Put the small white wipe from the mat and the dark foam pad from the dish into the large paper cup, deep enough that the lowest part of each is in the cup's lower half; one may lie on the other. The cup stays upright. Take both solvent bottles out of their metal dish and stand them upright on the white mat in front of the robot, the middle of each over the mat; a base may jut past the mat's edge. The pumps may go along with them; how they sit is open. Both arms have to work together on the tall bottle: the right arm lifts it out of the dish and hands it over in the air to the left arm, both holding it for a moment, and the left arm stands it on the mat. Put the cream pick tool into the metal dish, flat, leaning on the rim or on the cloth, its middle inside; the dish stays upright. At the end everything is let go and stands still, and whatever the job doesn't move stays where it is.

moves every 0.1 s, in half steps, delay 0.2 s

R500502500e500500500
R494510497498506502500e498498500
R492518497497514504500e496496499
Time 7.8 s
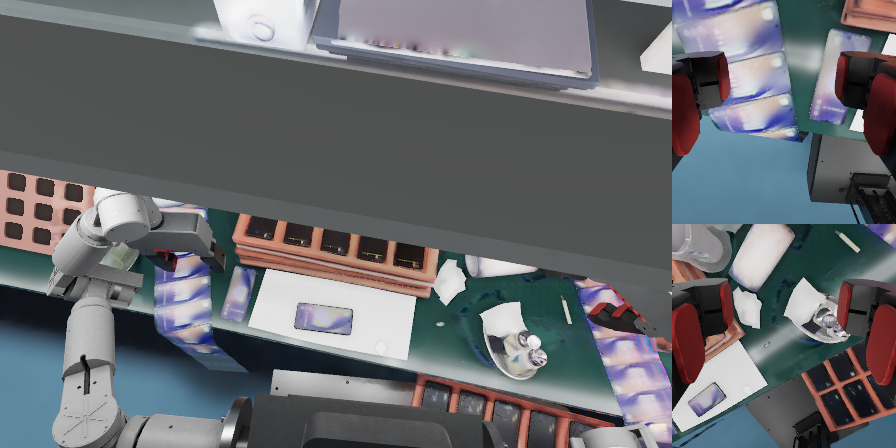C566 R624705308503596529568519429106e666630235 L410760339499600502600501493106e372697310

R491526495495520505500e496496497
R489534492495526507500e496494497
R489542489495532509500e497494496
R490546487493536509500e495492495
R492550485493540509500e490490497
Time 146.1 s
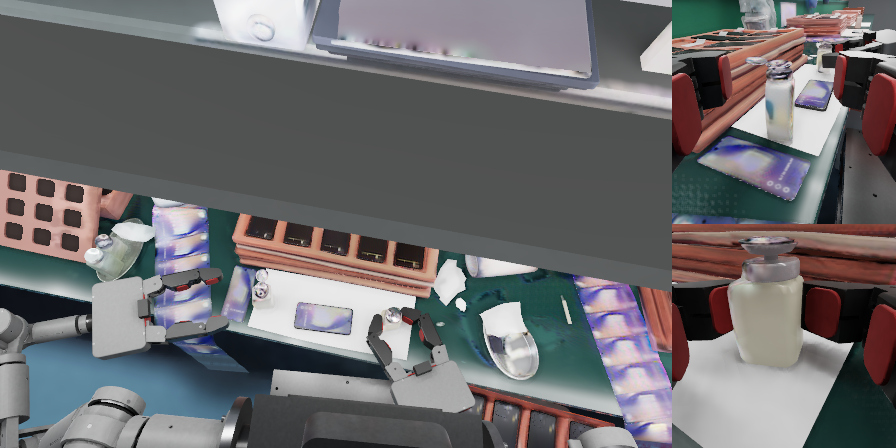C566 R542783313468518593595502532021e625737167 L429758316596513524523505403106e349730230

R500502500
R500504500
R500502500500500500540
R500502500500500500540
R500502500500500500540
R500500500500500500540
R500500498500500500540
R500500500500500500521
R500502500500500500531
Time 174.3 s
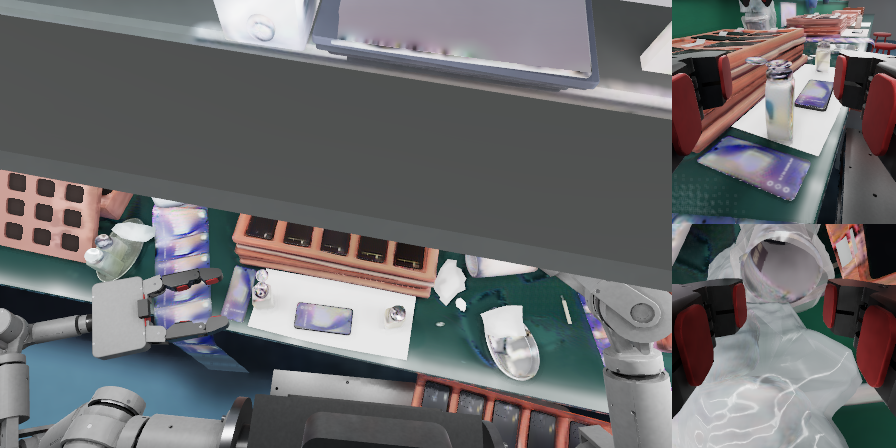C566 R593738385532587539424499565103e601646291 L429758316596513524523505403106e349730230

R496492497
Re503506504
Re508504503
hold
hold
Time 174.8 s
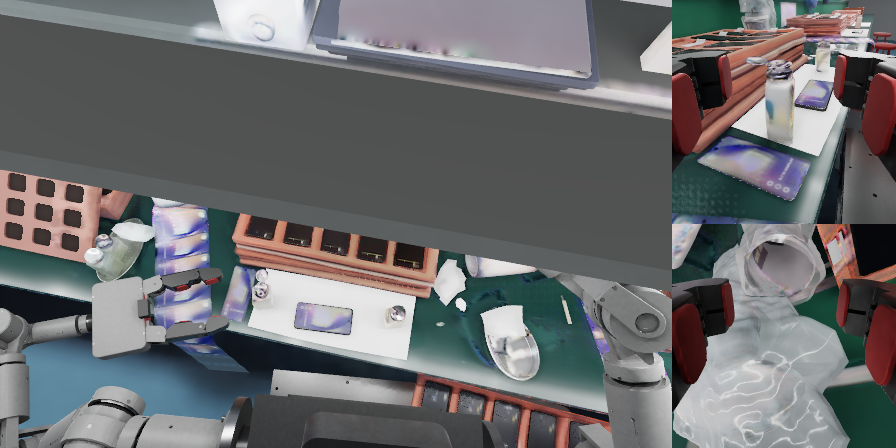C566 R591733384532586539424499565106e599644289 L429758316596513524523505403106e349730230

hold
hold
hold
hold
R504520466490498499500e510498501
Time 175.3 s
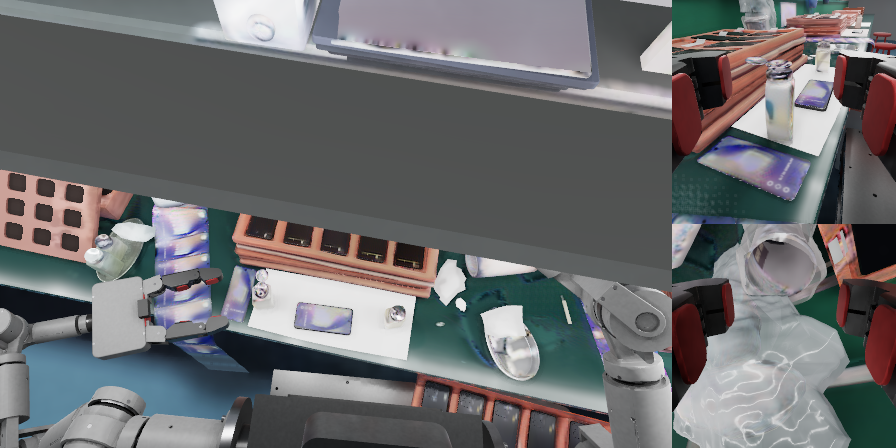C566 R591733384533586539424499565106e599644289 L429758316596513524523505403106e349730230

R512564379465494493500e516500502
R525592281437488488500e519506507
R541578235423484484500e523508507
R547542254429484485500e519506507
R538514334453488490500e516504504
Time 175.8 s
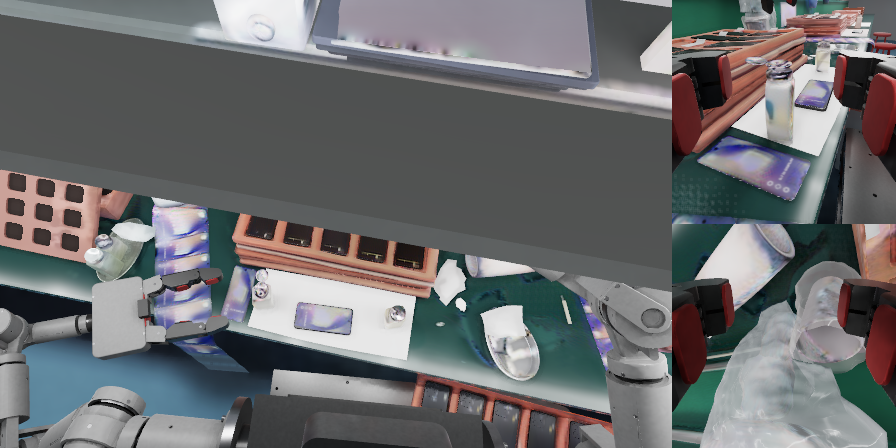C566 R596749345538592506421529553106e601645290 L429758316596513524523505403106e349730230

R517502434480496495500e508502501
R502500488
hold
hold
hold
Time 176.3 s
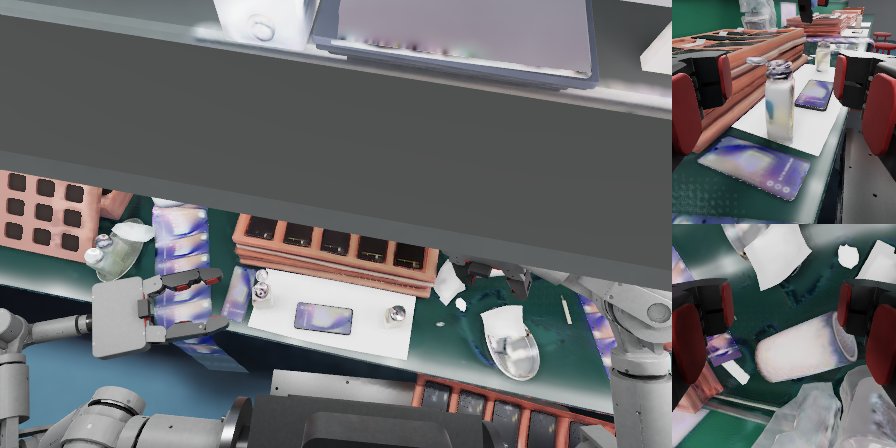C566 R601750324543590489420543542106e606648292 L429758316596513524523505403106e349730230

R510538499499510506500e525516509
R533624492498534514500e573556530
R554684475496554518500e602588536
R549654468494546511500e584576521
R523572481497522506500e537538509
R505514495
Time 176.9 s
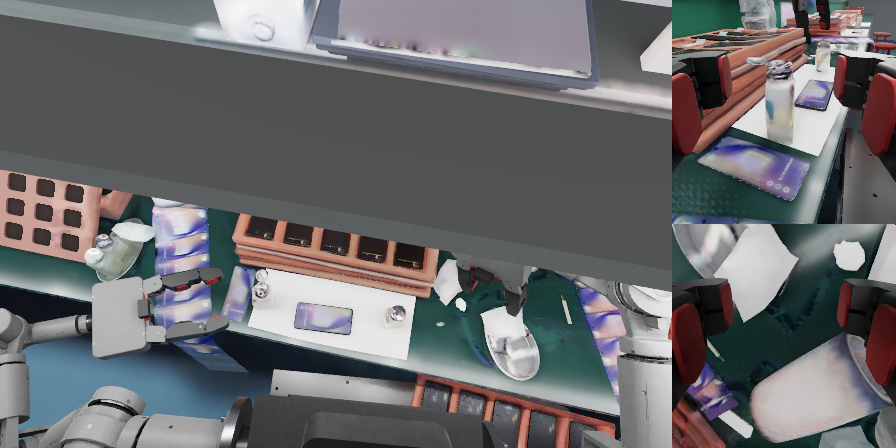C566 R611780320529592475432538563106e617657296 L429758316596513524523505403106e349730230

hold
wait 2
R498502500
R496502499498498498500
R496502501
R496502501
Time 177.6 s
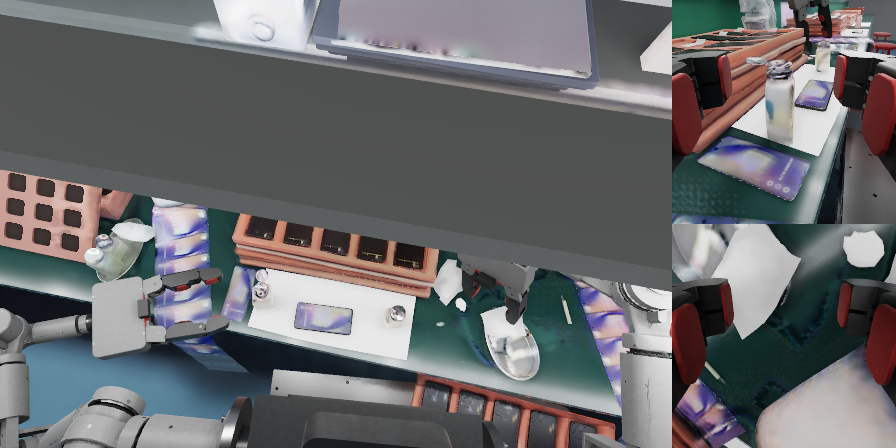C566 R611782319528593475433538564106e621661297 L429758316596513524523505403106e349730230

R498502502
R498502502
R496504501
R496502501
R498502502
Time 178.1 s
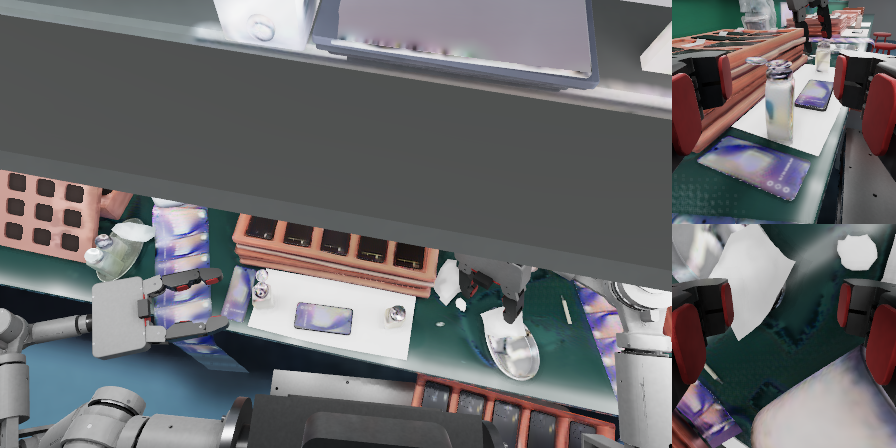C566 R609783320528593475433538564106e619662297 L429758316596513524523505403106e349730230

R500504500
R502506500
R500506500
R500504500
R500504502
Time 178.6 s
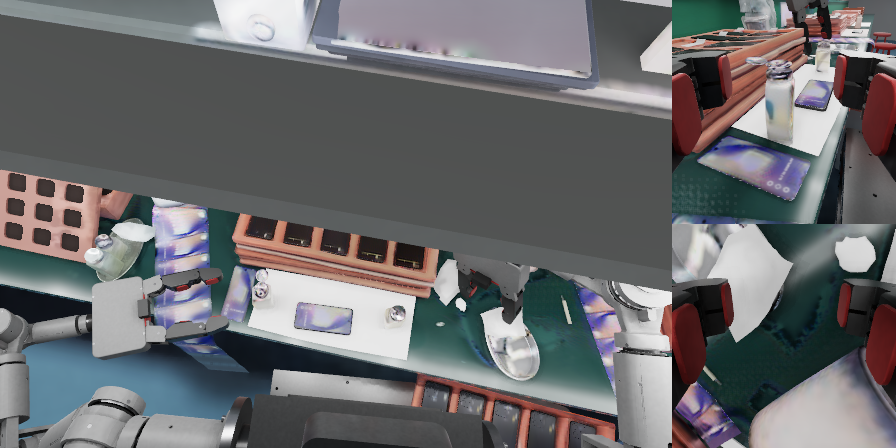C566 R609783320528592475433538563106e619662297 L429758316596513524523505403106e349730230

R500506502
R500506500
hold
R500504500
R502506500
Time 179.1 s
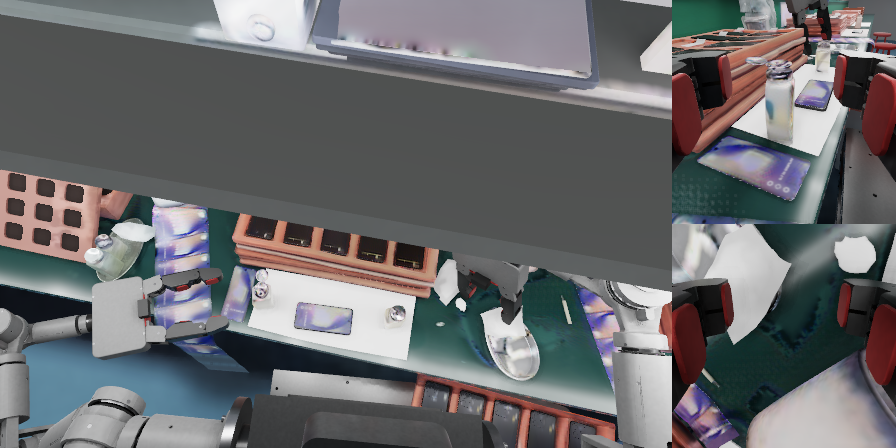C566 R609785320528592475433538563106e619663298 L429758316596513524523505403106e349730230

R502506500
R500500500
R500500500
R500500500
R500498500
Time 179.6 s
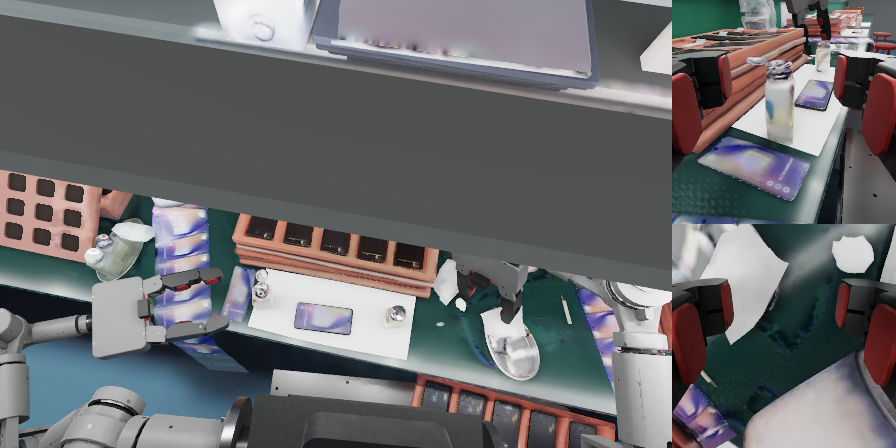C566 R609785320528593475432538563106e619663297 L429758316596513524523505403106e349730230

R500496500
R500496500
hold
R495500495
R489500489
R488500486500488500500
R488502486500474500500
R490500487500468500500
R490500485500470500500
R492500485500470500500
